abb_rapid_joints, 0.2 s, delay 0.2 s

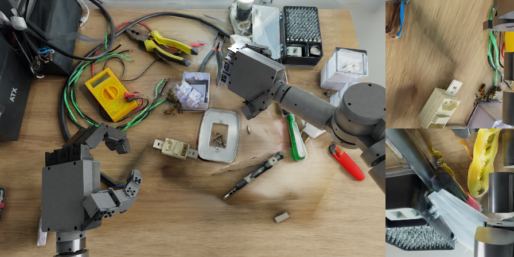R joints -59 98 -111 45 85 -25 30, 660 -216 19, 55 -49 -68, -79 -57 -22, 13, tips -60 -77 128, -63 -102 126, -33 -101 107, -5 -90 65. L joints -73 -105 -42 89 121 -53 57, 402 67 116, 28 -63 -73, 87 49 -9, 36, tips -58 86 125, -61 127 121, -39 153 127, -11 105 32. Camera 294 -68 619, 33 2 -94, 1 -100 -2
T_ROB_R: MoveAbsJ [-59.1,98.2,-111.1,44.6,85.2,-25.1,29.9], vmax, fine, tool0;
T_ROB_R: g_MoveTo 12.8;
T_ROB_R: Set_thumb [-59.5,-76.7,127.5];
T_ROB_R: Set_index [-63.0,-102.1,126.2];
T_ROB_R: Set_middle [-32.8,-100.6,106.5];
T_ROB_R: Set_ring [-5.4,-90.1,64.7];
T_ROB_L: MoveAbsJ [-73.3,-104.5,-42.0,89.3,121.4,-53.5,56.6], vmax, fine, tool0;
T_ROB_L: g_MoveTo 36.1;
T_ROB_L: Set_thumb [-57.7,85.9,125.4];
T_ROB_L: Set_index [-61.2,127.1,120.8];
T_ROB_L: Set_middle [-38.5,152.7,126.9];
T_ROB_L: Set_ring [-11.3,104.9,31.9];

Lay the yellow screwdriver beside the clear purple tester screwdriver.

T_ROB_R: MoveAbsJ [-61.1,96.5,-115.0,49.2,83.2,-23.3,36.1], vmax, fine, tool0;
T_ROB_R: g_MoveTo 11.4;
T_ROB_R: Set_index [-62.8,-101.7,125.9];
T_ROB_R: Set_middle [-33.2,-102.2,108.6];
T_ROB_R: Set_ring [-5.5,-89.8,63.9];
T_ROB_L: g_MoveTo 36.5;
T_ROB_L: Set_thumb [-57.5,86.5,124.8];
T_ROB_L: Set_index [-60.9,126.4,120.5];
T_ROB_L: Set_middle [-38.2,151.9,126.7];
T_ROB_L: Set_ring [-11.1,104.9,32.3];
